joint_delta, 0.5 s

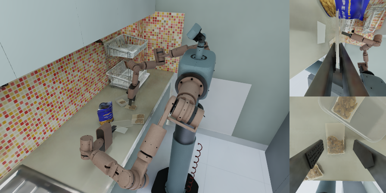R joints -24 93 24 -61 49 93 54, 492 -94 60, 17 0 -99, 3 -100 0, 67. L joints -107 -42 122 -88 -123 62 -6, 431 295 129, 11 -94 -33, 15 -31 94, 5. Camera -70 995 951, 31 -76 -56, -93 -38 0

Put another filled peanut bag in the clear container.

R495506499509502496489501 L500500500500500500500495
